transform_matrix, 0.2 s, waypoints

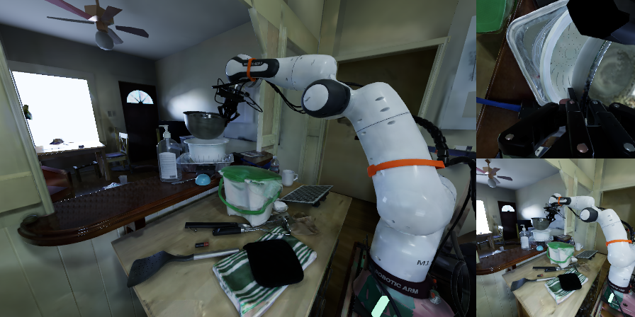R 765 -106 263, 32 8 -94, 85 40 33, 11. Camera 89 545 325, 64 -72 -27, -75 -66 2
matrix: -0.408 0.855 0.321 0.765 0.911 0.404 0.080 -0.106 -0.061 0.325 -0.944 0.263; gripper: 0.011

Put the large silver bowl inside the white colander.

matrix: -0.425 0.873 0.239 0.760 0.905 0.416 0.089 -0.111 -0.021 0.254 -0.967 0.223; gripper: 0.000
